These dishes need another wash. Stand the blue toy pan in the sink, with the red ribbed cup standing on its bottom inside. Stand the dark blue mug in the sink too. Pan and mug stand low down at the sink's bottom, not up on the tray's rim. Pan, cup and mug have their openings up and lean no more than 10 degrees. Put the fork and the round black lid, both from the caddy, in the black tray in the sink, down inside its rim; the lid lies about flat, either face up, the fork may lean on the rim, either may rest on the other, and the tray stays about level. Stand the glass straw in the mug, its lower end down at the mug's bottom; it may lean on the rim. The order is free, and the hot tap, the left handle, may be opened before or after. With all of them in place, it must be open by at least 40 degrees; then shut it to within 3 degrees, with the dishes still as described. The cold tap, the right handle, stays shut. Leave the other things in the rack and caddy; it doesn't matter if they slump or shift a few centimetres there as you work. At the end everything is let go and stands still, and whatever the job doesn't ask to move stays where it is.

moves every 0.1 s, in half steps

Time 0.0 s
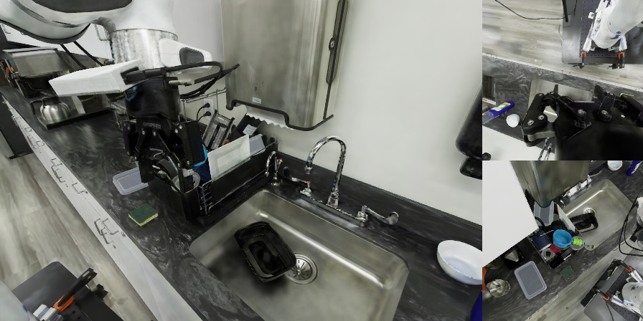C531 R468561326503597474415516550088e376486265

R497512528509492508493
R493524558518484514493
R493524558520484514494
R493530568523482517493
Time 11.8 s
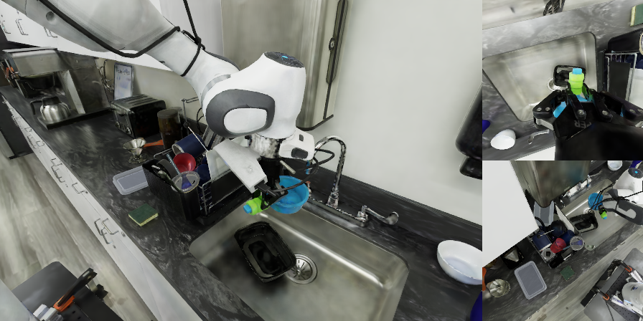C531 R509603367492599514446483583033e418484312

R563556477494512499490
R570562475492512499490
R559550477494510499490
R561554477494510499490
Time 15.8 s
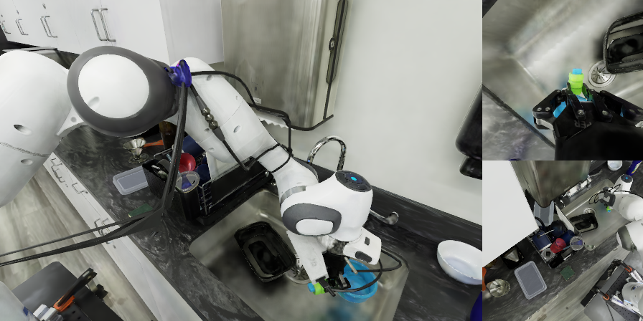C531 R552659346500600501478499597033e456525336

R496498501
R496498499
hold
hold
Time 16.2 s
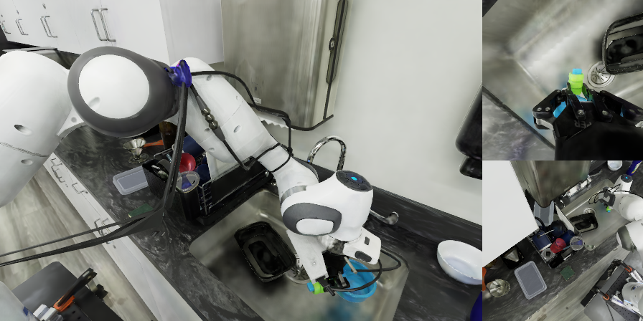C531 R552659347499600501478499597033e456526337

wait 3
R498526498
R498548498
R500558500
R506564501
R512560502
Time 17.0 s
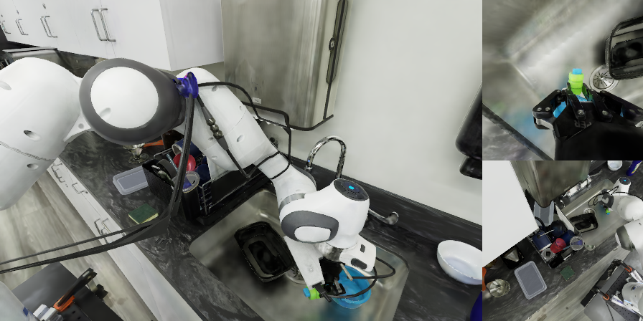C531 R550665346497600500477499597033e457529337

R516550503
R517542505
R517534505
R517528507
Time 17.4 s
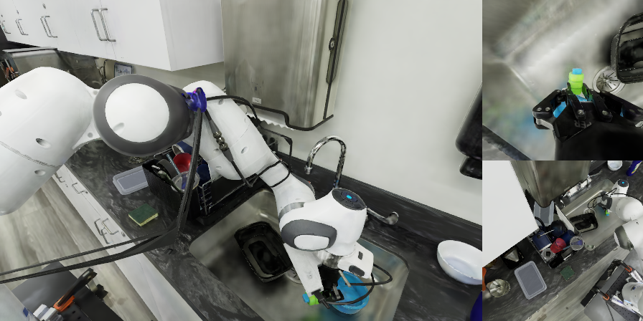C531 R550671346497600500477500597033e459533337

R515526507
R515526507
R513524507
R513522507
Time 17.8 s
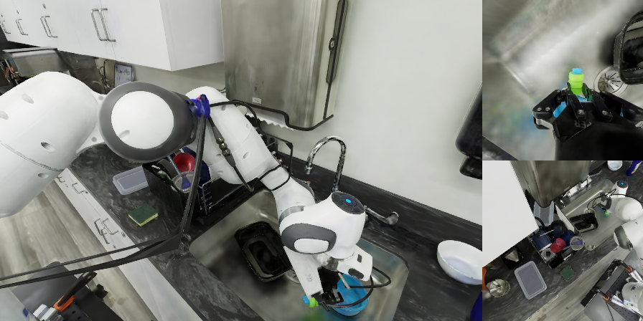C531 R550674346497600500477500597033e460535337

R513516507
R513512507
R513508505503502496519
R511508504503502496519
